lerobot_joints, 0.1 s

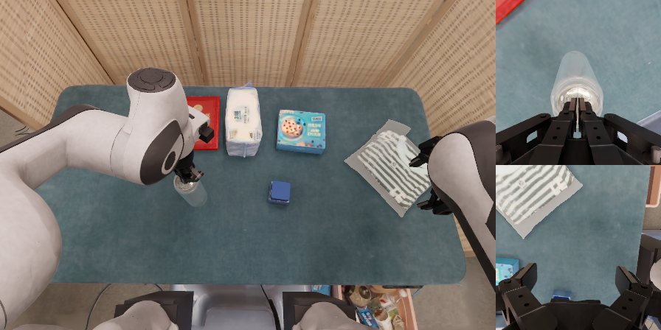R joints -9 -35 -14 -148 -7 113 29, 329 -395 312, -1 2 -100, -100 3 1, 85. L joints -12 -14 -4 -146 -1 124 -27, 375 134 204, -15 4 -99, -56 -83 5, 2. Camera 159 -19 856, 36 -1 -93, 1 -100 2
{"right_j1.pos": -8.6, "right_j2.pos": -35.3, "right_j3.pos": -14.2, "right_j4.pos": -148.3, "right_j5.pos": -7.5, "right_j6.pos": 113.0, "right_j7.pos": 29.1, "right_grip.pos": 100, "left_j1.pos": -12.4, "left_j2.pos": -13.6, "left_j3.pos": -4.5, "left_j4.pos": -146.3, "left_j5.pos": -1.5, "left_j6.pos": 123.9, "left_j7.pos": -26.7, "left_grip.pos": 3}

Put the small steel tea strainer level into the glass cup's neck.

{"right_j1.pos": -8.6, "right_j2.pos": -35.3, "right_j3.pos": -14.2, "right_j4.pos": -148.3, "right_j5.pos": -7.5, "right_j6.pos": 113.0, "right_j7.pos": 29.1, "right_grip.pos": 100, "left_j1.pos": -12.6, "left_j2.pos": -17.1, "left_j3.pos": -4.5, "left_j4.pos": -151.3, "left_j5.pos": -1.8, "left_j6.pos": 130.3, "left_j7.pos": -26.4, "left_grip.pos": 0}
